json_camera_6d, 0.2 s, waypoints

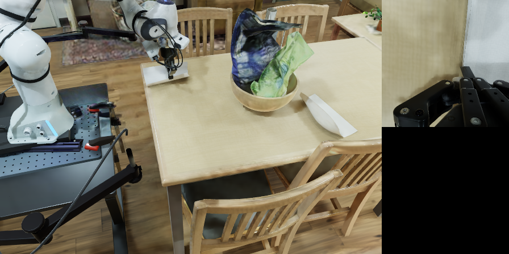R -94 -234 1361, 0 71 70, -35 -66 67, 1. Camera 835, 0 -71 -71
{"arm": {"position": [-0.094, -0.234, 1.361], "rotation": [-0.936, 0.251, -0.246, -0.351, -0.658, 0.666], "gripper": 0.001}}

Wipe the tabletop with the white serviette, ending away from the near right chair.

{"arm": {"position": [-0.094, -0.233, 1.362], "rotation": [-0.939, 0.245, -0.239, -0.343, -0.665, 0.663], "gripper": 0.000}}
